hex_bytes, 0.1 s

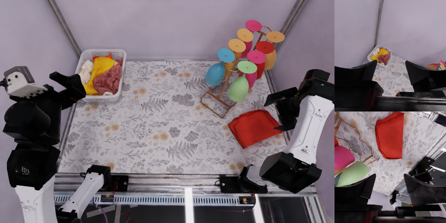R 404 690 377, 10 96 26, 26 22 -94, 91. L -314 448 360, -20 -1 98, 92 -33 19, 91. Camera 936, -2 86 50, 100 2 0

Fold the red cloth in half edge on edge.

800800800800800800001800800800800800800000
